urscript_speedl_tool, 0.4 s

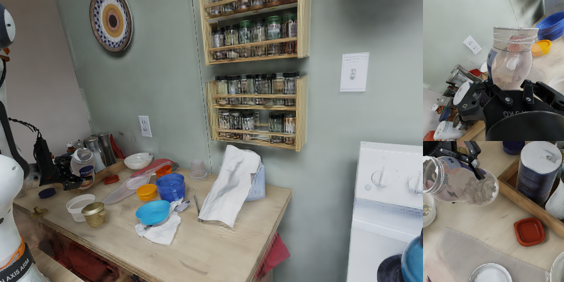R -539 388 877, 61 30 73, 47 61 -64, 72. Camera 516, -3 34 94, 100 10 0

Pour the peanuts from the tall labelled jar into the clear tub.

speedl(in_tool([-0.010, 0.009, -0.054, 0.02, -0.02, 0.46]), a=5)
rq_move(109)
